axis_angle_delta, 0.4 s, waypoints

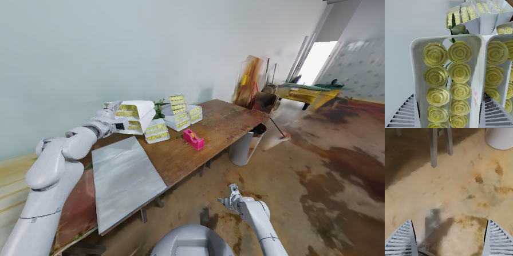R 416 -242 -215, 47 -2 -88, -1 -100 1, 119. L 606 410 377, 99 9 -12, -12 0 -99, 105. Base. Camera 51 24 642, 84 -1 -55, 0 -100 2

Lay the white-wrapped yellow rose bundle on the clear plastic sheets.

right position: 0.0 0.0 0.0; gripper: 12.0
left position: -14.4 -0.5 -6.1; rotation: 0.10 0.02 -1.00 22.3; gripper: 6.4
base: 0.0 0.0 0.0
